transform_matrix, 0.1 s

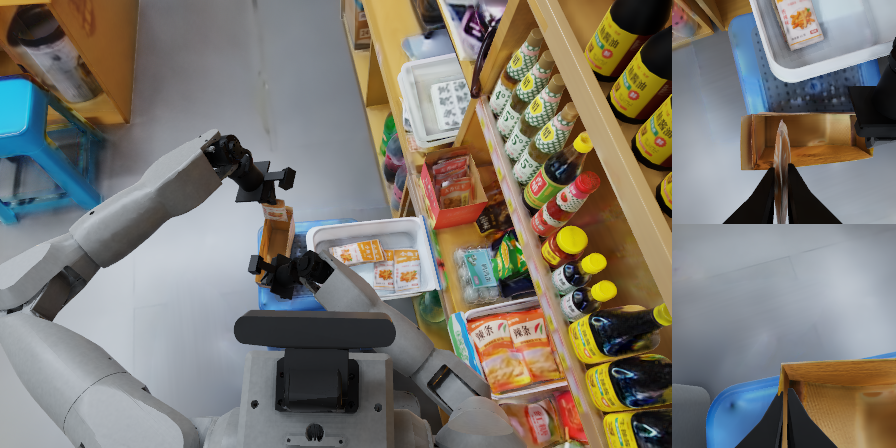R 422 178 57, 6 68 -73, 99 -12 -3, 3. L 565 144 252, -6 -37 -93, -99 14 1, 8. Camera 27 -33 1287, 42 2 -91, 1 -100 -2
right matrix: 0.110 0.992 0.060 0.422 0.718 -0.122 0.685 0.178 0.687 -0.032 -0.726 0.057; gripper: 0.003
left matrix: -0.125 -0.990 -0.064 0.565 -0.919 0.140 -0.368 0.144 0.373 0.013 -0.928 0.252; gripper: 0.008

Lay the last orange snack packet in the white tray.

right matrix: 0.112 0.992 0.060 0.422 0.718 -0.123 0.685 0.178 0.687 -0.033 -0.726 0.057; gripper: 0.000
left matrix: -0.124 -0.990 -0.065 0.566 -0.920 0.139 -0.366 0.144 0.372 0.014 -0.928 0.255; gripper: 0.005
